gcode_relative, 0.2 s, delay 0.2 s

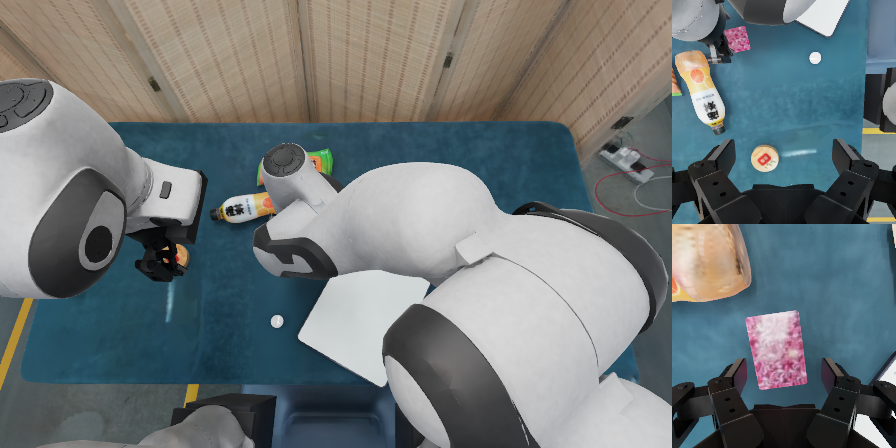R 460 92 44, 0 0 -100, 8 -100 0, 66. L 332 245 317, 0 -3 -100, -100 0 0, 85. Camera 156 -12 867, 37 3 -93, 5 -100 -1

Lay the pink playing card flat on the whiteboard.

T1 G91 G1 X0.0 Y0.7 Z-5.4 A-0.1 B0.2 C2.1 S66.0
